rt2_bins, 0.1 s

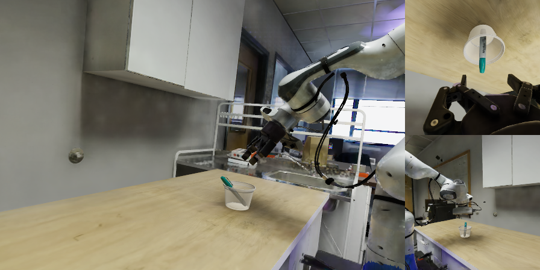R 432 -80 165, 47 38 -79, -65 76 -2, 87. Camera 88 748 289, 55 -84 -5, -83 -55 10

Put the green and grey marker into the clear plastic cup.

0 128 128 127 128 128 128 0
